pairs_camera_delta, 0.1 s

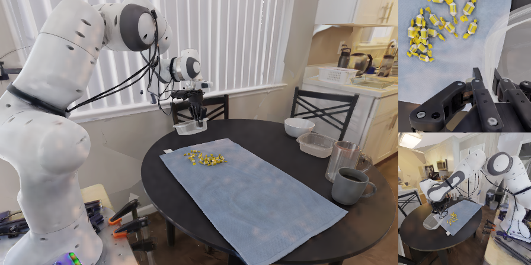R 2 -40 1068, 14 95 28, -53 -16 83, 17. Camera 528, 0 -91 -40

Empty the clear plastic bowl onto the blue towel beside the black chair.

position x=-52 y=+25 z=+48 rotation rx=+13.8 ry=-2.0 rz=+10.7 grip=-17
